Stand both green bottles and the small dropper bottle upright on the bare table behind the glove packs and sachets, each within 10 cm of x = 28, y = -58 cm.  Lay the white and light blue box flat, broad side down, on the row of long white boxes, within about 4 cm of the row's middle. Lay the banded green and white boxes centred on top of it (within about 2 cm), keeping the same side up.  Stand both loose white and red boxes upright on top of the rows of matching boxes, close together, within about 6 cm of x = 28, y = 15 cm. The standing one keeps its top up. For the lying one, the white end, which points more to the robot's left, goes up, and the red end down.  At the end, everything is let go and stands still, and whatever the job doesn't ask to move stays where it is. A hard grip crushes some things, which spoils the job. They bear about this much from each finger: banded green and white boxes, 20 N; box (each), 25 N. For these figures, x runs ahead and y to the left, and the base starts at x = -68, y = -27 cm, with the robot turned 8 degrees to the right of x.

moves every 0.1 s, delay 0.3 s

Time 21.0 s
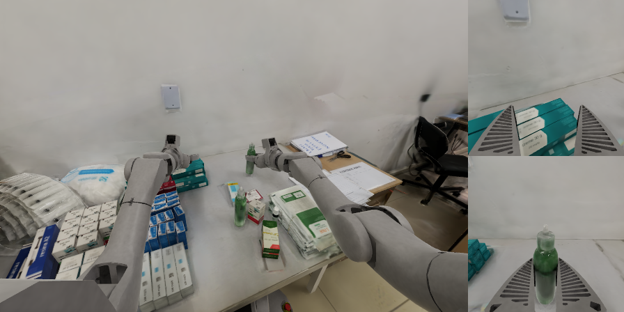C530 R525622465460541582590501543043e556573310 L447611443499543590600500502119e439590285 E500530

R499502500
hold
R500500500500501500528
R500500500500501500528
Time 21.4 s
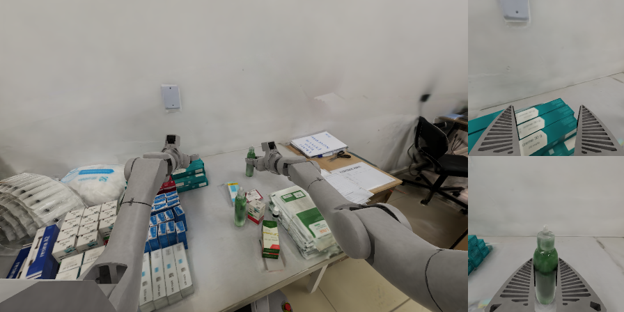C530 R525625465460541582590501543043e555572310 L447611443499543590600500502119e439590285 E500530

R502500493500500500516
R506500488
R511496479
R515492473
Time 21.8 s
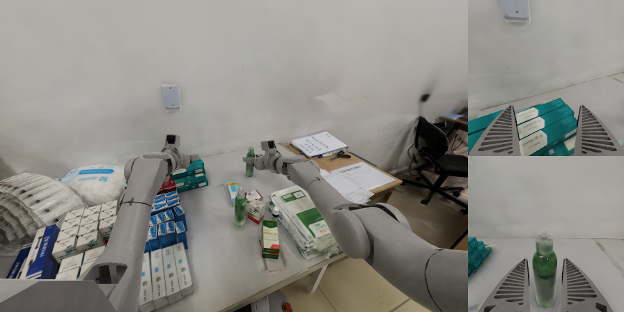C530 R525624465461540583590500543068e556573309 L447611443499543590600500502119e439590285 E500530

R517491461499499500500
R517491452
R513495440500495500500
R507499432500491501500
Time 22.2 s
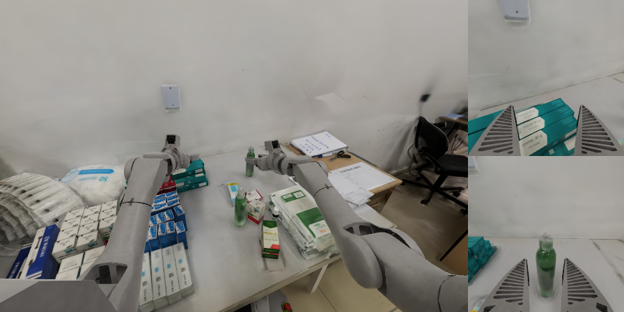C530 R528619457460539583590500543069e560582300 L447611443499543590600500502119e439590285 E500530

R504504429500489500500
R499506428500488500500
R498505427499488500500
R498501428498489499500
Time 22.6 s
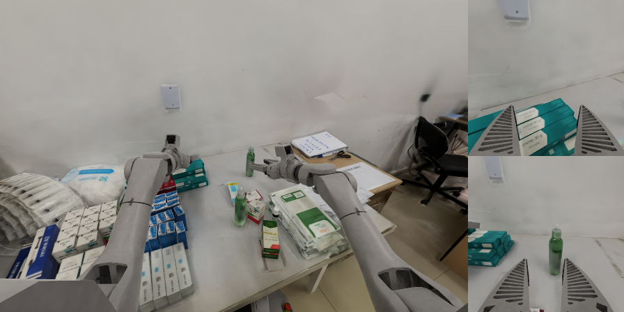C530 R531615437454538580587500550069e568592285 L447611443499543590600500502119e439590285 E500530

R498498429497489497500
R497496428496489496500
R498493432495491496500
R498493437495492496500
